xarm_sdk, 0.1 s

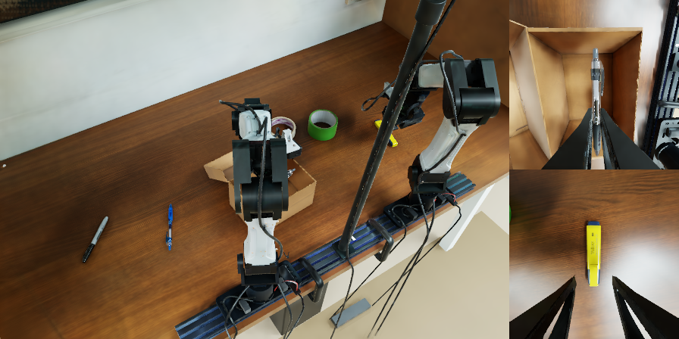R 240 -368 59, 24 -4 -97, -20 -98 -1, 49. L 216 87 119, -7 -26 -96, -99 -7 9, 10. Camera -395 496 1045, 55 -32 -77, -50 -86 0
right.set_servo_cartesian([240.4, -368.1, 59.1, -179.6, -13.8, -11.6])
right.set_gripper_position(448)
left.set_servo_cartesian([215.7, 87.5, 119.5, 174.6, -14.7, -84.5])
left.set_gripper_position(95)

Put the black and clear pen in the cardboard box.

right.set_servo_cartesian([255.9, -371.4, 38.2, -179.1, -13.8, -11.4])
right.set_gripper_position(440)
left.set_servo_cartesian([209.2, 88.2, 79.5, 174.1, -13.9, -83.4])
left.set_gripper_position(0)
